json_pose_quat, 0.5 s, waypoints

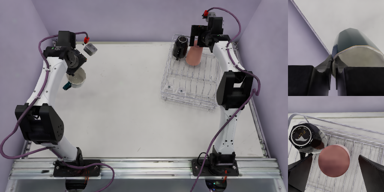R 610 -282 171, 79 6 -61, 3 -100 -7, 88. L 390 342 220, 51 13 -85, -55 -71 -44, 5. Camera -165 16 968, 49 -1 -87, 0 -100 1
{"right": {"position": [0.610, -0.282, 0.171], "rotation": [0.038, -0.896, 0.004, -0.442], "gripper": 0.088}, "left": {"position": [0.390, 0.342, 0.220], "rotation": [0.157, -0.898, 0.343, -0.224], "gripper": 0.005}}

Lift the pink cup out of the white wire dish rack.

{"right": {"position": [0.610, -0.280, 0.194], "rotation": [0.022, -0.883, -0.005, -0.469]}, "left": {"position": [0.370, 0.369, 0.171], "rotation": [0.066, -0.972, 0.152, -0.168], "gripper": 0.000}}
